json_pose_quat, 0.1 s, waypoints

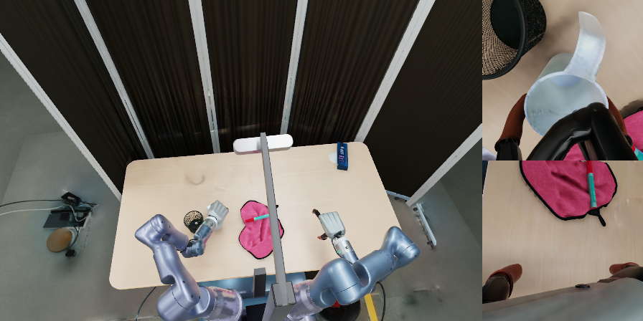R 311 -285 183, 28 43 -86, 93 9 35, 94, tips -9 77 137, -12 157 142, -21 86 87, -36 86 75, -51 88 65. L 424 159 84, -5 2 -100, 75 -66 -5, 75, tips 31 79 127, 47 142 138, 39 78 83, 51 81 67, 66 79 55. Camera -162 50 1397, 57 -2 -82, -7 -100 -3
{"right": {"position": [0.311, -0.285, 0.183], "rotation": [0.034, -0.622, -0.736, -0.265], "gripper": 0.094, "thumb": [-0.009, 0.077, 0.137], "index": [-0.012, 0.157, 0.142], "middle": [-0.021, 0.086, 0.087], "ring": [-0.036, 0.086, 0.075], "little": [-0.051, 0.088, 0.065]}, "left": {"position": [0.424, 0.159, 0.084], "rotation": [0.019, -0.910, -0.414, 0.020], "gripper": 0.075, "thumb": [0.031, 0.079, 0.127], "index": [0.047, 0.142, 0.138], "middle": [0.039, 0.078, 0.083], "ring": [0.051, 0.081, 0.067], "little": [0.066, 0.079, 0.055]}}

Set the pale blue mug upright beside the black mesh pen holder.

{"right": {"rotation": [0.037, -0.620, -0.740, -0.260], "gripper": 0.098, "thumb": [-0.009, 0.078, 0.137], "index": [-0.013, 0.156, 0.143]}, "left": {"position": [0.423, 0.161, 0.082], "rotation": [0.023, -0.909, -0.415, 0.018], "gripper": 0.099, "thumb": [0.033, 0.070, 0.133], "index": [0.046, 0.151, 0.137]}}
